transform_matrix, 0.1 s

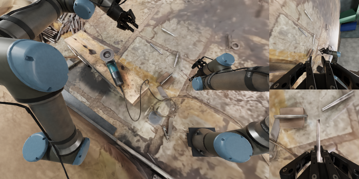R 447 -454 55, 9 14 -99, 68 -73 -4, 17. L 660 -1 345, -12 -76 -64, -10 -63 77, 38. Camera 76 -5 873, 33 0 -94, 0 -100 0
right matrix: 0.723 0.685 0.092 0.447 0.672 -0.728 0.139 -0.454 0.162 -0.039 -0.986 0.055; gripper: 0.017
left matrix: 0.987 -0.104 -0.124 0.660 -0.162 -0.634 -0.756 -0.001 -0.001 0.766 -0.643 0.345; gripper: 0.038

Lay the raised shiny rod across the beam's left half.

right matrix: 0.493 0.860 0.134 0.503 0.828 -0.511 0.232 -0.404 0.268 -0.004 -0.963 0.076; gripper: 0.000
left matrix: 0.987 -0.104 -0.125 0.660 -0.163 -0.634 -0.756 -0.001 -0.001 0.766 -0.642 0.345
